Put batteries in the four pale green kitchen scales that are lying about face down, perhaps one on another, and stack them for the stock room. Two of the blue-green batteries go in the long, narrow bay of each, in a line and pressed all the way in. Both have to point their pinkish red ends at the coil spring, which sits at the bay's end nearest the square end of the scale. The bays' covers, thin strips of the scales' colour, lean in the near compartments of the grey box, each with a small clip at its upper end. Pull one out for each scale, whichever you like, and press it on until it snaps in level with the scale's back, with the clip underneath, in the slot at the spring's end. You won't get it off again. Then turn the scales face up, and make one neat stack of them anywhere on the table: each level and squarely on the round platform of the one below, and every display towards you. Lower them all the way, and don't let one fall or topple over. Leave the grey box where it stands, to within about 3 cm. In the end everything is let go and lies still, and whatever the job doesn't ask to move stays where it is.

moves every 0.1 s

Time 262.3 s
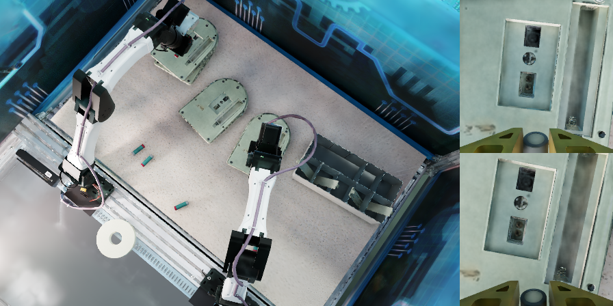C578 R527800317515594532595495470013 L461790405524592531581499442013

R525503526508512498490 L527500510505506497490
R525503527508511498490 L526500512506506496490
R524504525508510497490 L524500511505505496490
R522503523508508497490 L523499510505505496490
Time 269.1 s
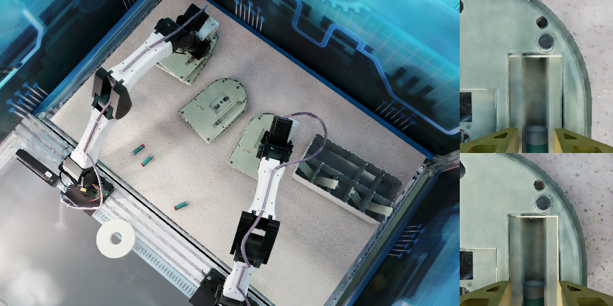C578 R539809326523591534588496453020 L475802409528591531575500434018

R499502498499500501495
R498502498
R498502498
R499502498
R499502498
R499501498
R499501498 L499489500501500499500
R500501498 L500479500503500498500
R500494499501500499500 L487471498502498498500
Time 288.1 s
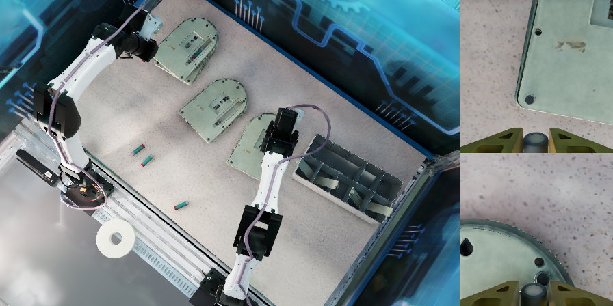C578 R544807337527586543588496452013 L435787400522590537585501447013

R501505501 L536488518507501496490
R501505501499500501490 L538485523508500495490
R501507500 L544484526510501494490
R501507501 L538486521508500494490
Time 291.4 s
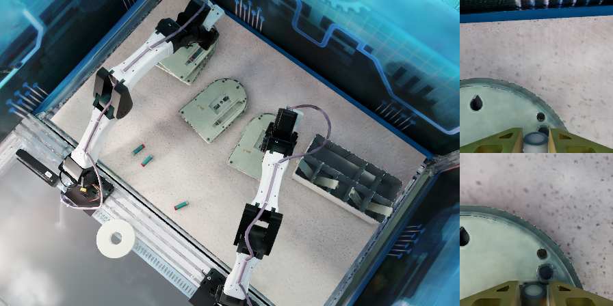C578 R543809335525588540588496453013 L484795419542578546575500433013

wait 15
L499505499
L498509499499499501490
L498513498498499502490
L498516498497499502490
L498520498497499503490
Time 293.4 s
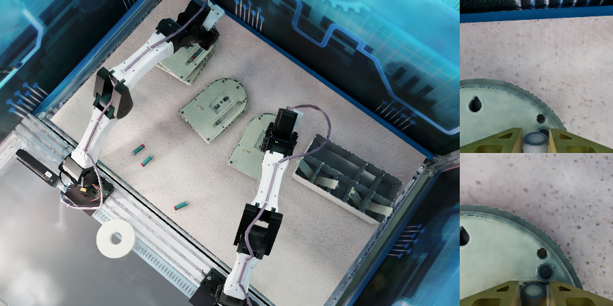C578 R543809335525588540588496453013 L484796419541579546575500434013

L498521498497499503490
R498503495498500501490 L498515498498500502490
R496506491496500502490 L498508498
R495508488494500502490 L496507497498500502490
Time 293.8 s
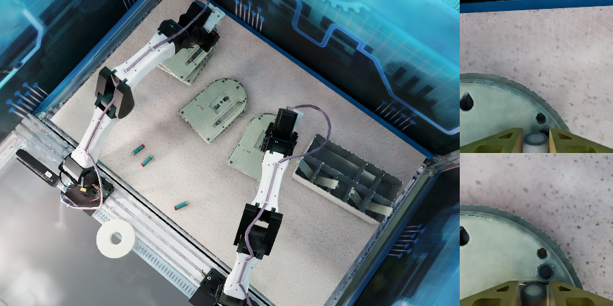C578 R543809335525588540588496453013 L484799419540580545575500434013

R494510485493500502490 L495507495498500503490
R493511483492500503490 L494507494497500503490
R493513481490500503490 L493507493497499503490
R492514479489500504490 L492508492496499504490
R491515476488500504490 L491508490495500504490
R492513481490500504490 L491508490495500504490
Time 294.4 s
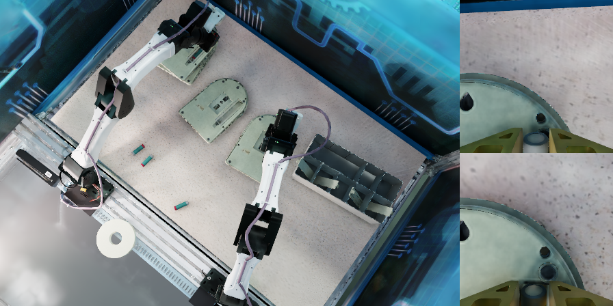C578 R543810333524590537588496453013 L484799419540580545575500434013

R492513482491499503490 L491508490495500505490
R492513482491499503490 L491508490495500504490
R492513482491499503490 L491508490495500504490
R492512482491499503490 L491508490495500504490
R492512482491499503490 L491508490495500504490
R492512482491499503490 L491508490496500504490
R492512482491499503490 L491507490496500504490
R492512482491499503490 L492507491496500504490
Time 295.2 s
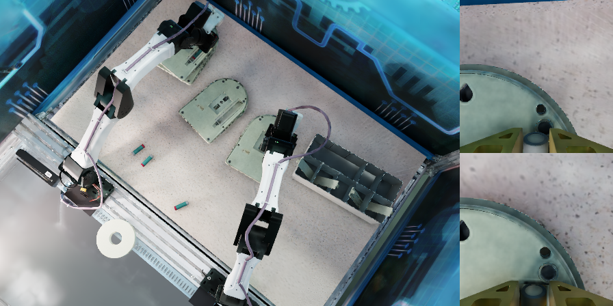C578 R543810333524590537588496453013 L482800418539581544575500434013

R492512482491499503490 L495505495497500503490
R492513482491499503490 L497504497
R492512482491499503490 L497503497
R492512482491499503490 L497503498
R492512482491499503490 L497503498
R492512482491499503490 L497503498
R496502492497500501490 L498503498
R500491502502500499490 L498503497
R504481512507500497490 L498503497
R508470521513500495490 L498503498
R508471521512500495514 L498503498
R507471520512500496500 L498503498
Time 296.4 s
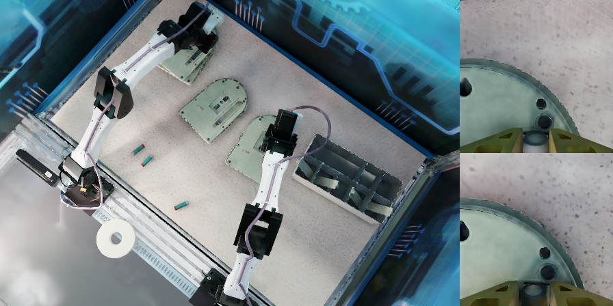C578 R543810333525590537588496453019 L482800417539582543575500434013

R507472519512500496500 L498503498
R505474520511500496491 L498503498
R504474521512500496490 L498503498
R504474521512499496494 L498502498
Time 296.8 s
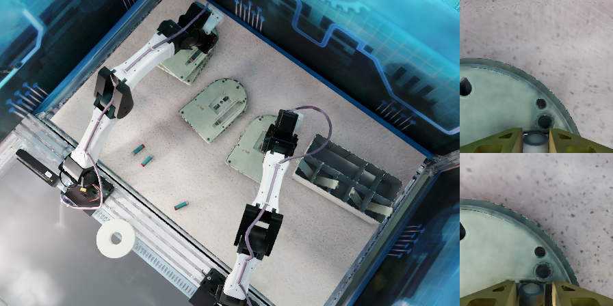C578 R543810333524590537588496452017 L482800417539582543575500434013

R504474520512500496500 L498502498
R504475520511500496500 L498502498
R505475520511500496500 L498502499
R505476518511500497500 L498502499
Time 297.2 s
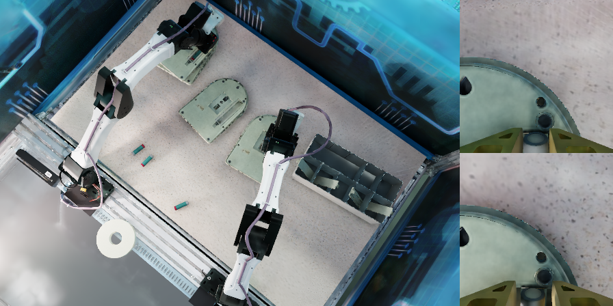C578 R543809334525589539588496452017 L482800417538582543575500434013

R505478516509500497500 L499502499
R504482512507500498500 L499502499
R502490508504500499500 L499502499
R498501495497500501500 L502499503
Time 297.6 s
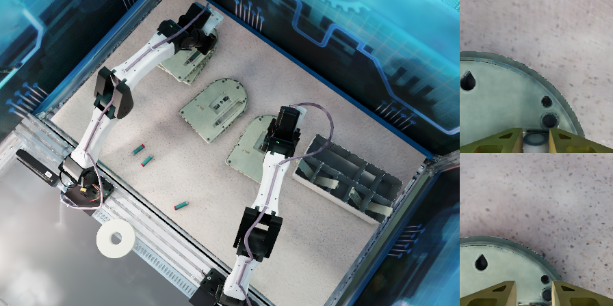C578 R545803338527585546588498452017 L481801416537583541575499433013

R493509484492499503500 L502499503
R490509475489499504500 L502499502
R487508468486500505500 L502499503
R485503466488500505500 L502499503
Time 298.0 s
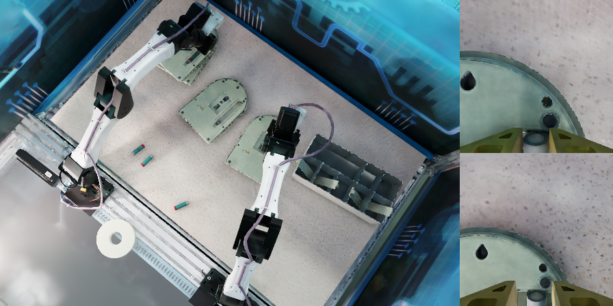C578 R544801336526586544588497452017 L481801416537583541575499433013

R484502466489500504500 L502499503
R485505469490500504500 L503499502
R487513474484479493500 L503499502
R489520478479459483500 L502499503
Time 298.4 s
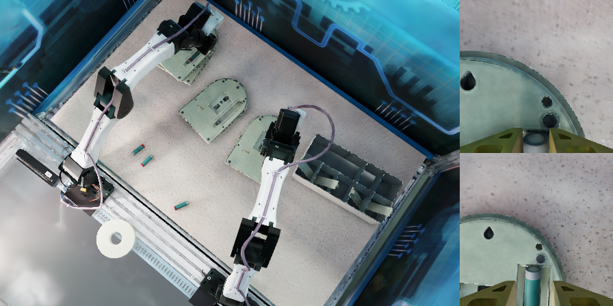C578 R543796332527586544591493458017 L481801416537583541575499433013

R489525480474441474500 L502499503
R489525480472432469500 L502499502
R490524482473441475500 L503499502
R490524482474452482500 L502499502
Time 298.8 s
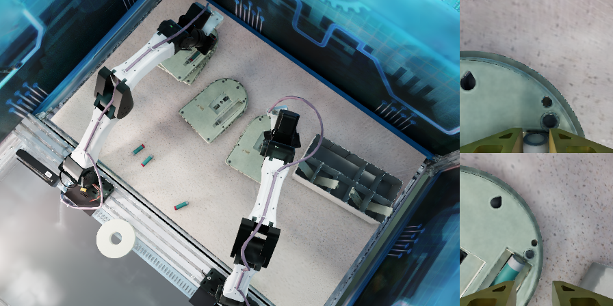C578 R543796331527586544593465512017 L481801416537583541575499433013

R491524484475461488500 L501500502
R493524487476466491500
R493532487475468494492
R493544483472470495492 L502500501
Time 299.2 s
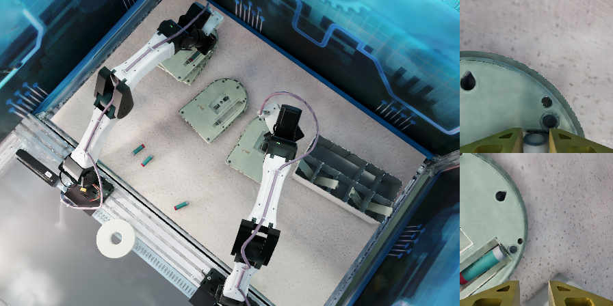C578 R543791333526586545578454542010 L481801416537583541575499433013

R492549480471472497487 L499501498500500500490
R492547479473474499492 L497502496499500501490
R492542480475477500500 L496503495498500502490
R491540481477478501500 L494504493497500503490
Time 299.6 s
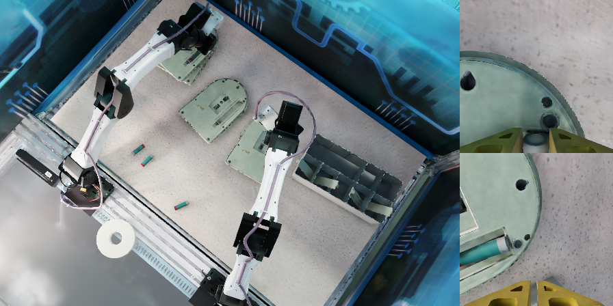C578 R543793334524589539563456564000 L481801416537583541575499433013

R491540481477478502500 L492504491496500504490
R491542480477479502500 L491504489495500504490
R490542480479484504500 L492504490495500504490
R489542480481489505500 L492504490495500504490
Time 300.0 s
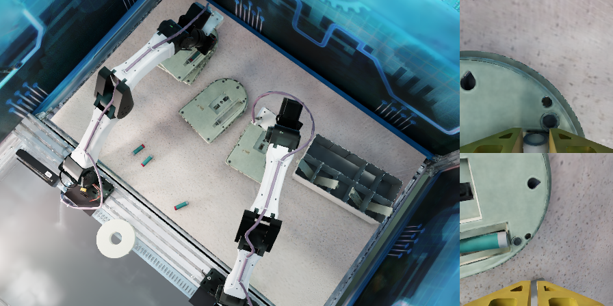C578 R543794334522591536550458576000 L481801416537584540575499433013

R489540480483493506500 L492504490496500504490
R489539482485496506500 L492504491496500503490
R490538483485497506500 L492504491496500503490
R490538483486497507500 L492504491496500503490
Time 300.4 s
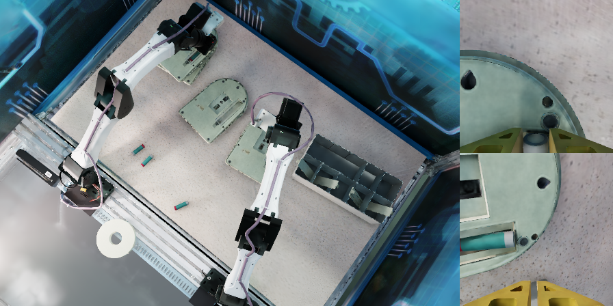C578 R543796333521592533548461578000 L481801416537584540575499433013

R492535484487498506500 L493504492496500503490
R493525486490498505500 L493504492497500503490
R495513490494499503500 L493504492497500503490
R497505494497500501500 L493504492497500503490
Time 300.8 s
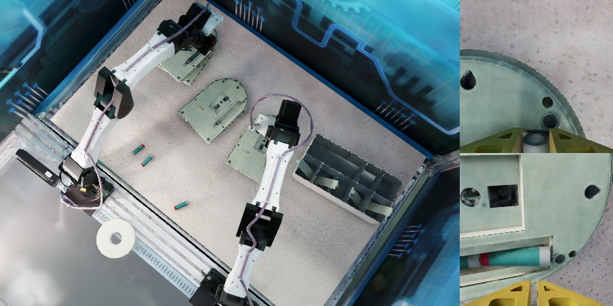C578 R541803330516595525548470582000 L481801415537584540575499433013

R499503497 L493504493497500503490
R499502498 L493504493497499503490
R500502498 L493504493497500503490
R500502498 L493504493497500503490
L493504493496500503490
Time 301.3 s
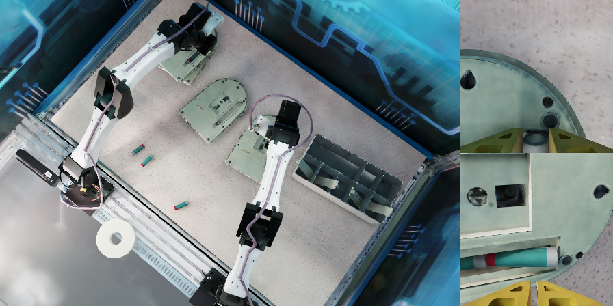C578 R541804329515596524548472583000 L481801415537584540575499433013

L493504492496500503490
R501498501 L493504492496500503490
R501498501 L494503492497500503490
R502498501 L493503492497500503490
R501498501 L493504493497500503490
R501498501 L493504493497500503490
R501498501 L493504493496500503490
R502498501 L493503493496500503490
R501498501 L493504493497499503490
R501498501 L494503492497500503490
R503503506502500499500 L494503492497500503490
R505508511504501499500 L493503493496500503490
R504513511 L499495498500500500490
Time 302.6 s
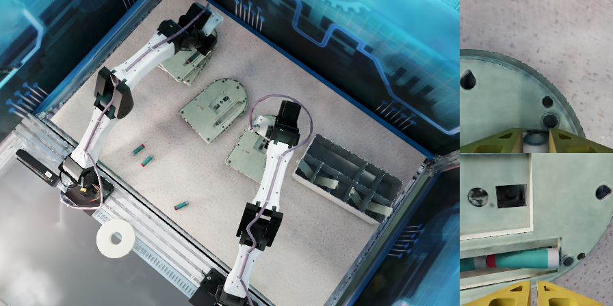C578 R541804329516596524548471583000 L481801415537584540575499433013

R504518511502500500500 L505486503503500496490
R503522508500500500500 L511478508506501493490
R502525506498500501500 L517469513510501490490
R501524503497500501500 L516470513510500491514
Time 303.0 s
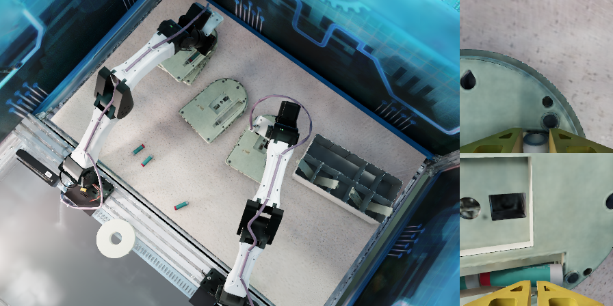C578 R541809330515596523548473583000 L481801415537584540575499433014

R500521500497500501500 L515470513510500491500
R499519498497500501500 L515471512509500491500
R498522496495500502500 L513471514509500491491
R498526493494500502500 L513471514509500491490
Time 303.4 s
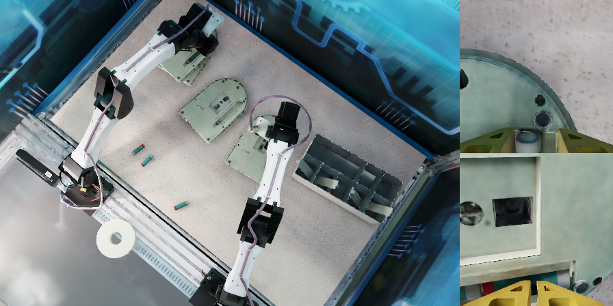C578 R541810330515597522549474583000 L481801415537584539574499433020

R497528491493500503500 L513471514510500491494
R496529490492500503500 L504475506505500496500
R495533487491500504500 L494480498501500500500
R496533488491500503500 L487473491500500501500
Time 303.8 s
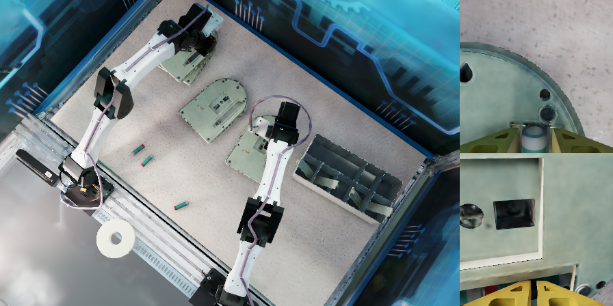C578 R541811330515597521549474584000 L480801414535586538574499433017

R496533488491500503500 L483464486
R496533488491500503500 L489465490494480489500
R496533488491500503500 L497468498489460479500
R492531482491500503500 L504477506483443471500
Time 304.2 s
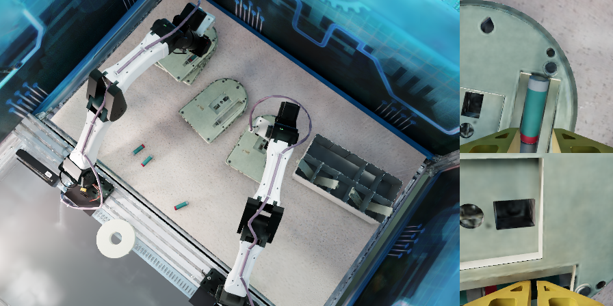C578 R541811330515597522549474583000 L476795409533587536586488450017

R489530476492500503500 L504486506479434467500
R485529470492500503500 L505488507482443470500
R484528464490500503500 L506489507487455474500
R482526458488500504500 L508485510492465477500
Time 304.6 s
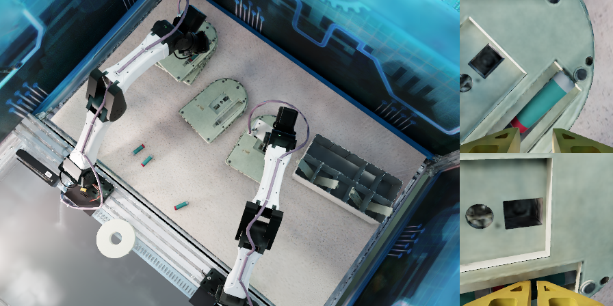C578 R540811328516595527548468582000 L475798408530589535594467505017

R480525455487500504500 L510482512496470478500
R483525460486501504500 L512478514498472478493
R487525466486501504500 L512478514499473478493
R493515479490501503500 L512477514499475478487
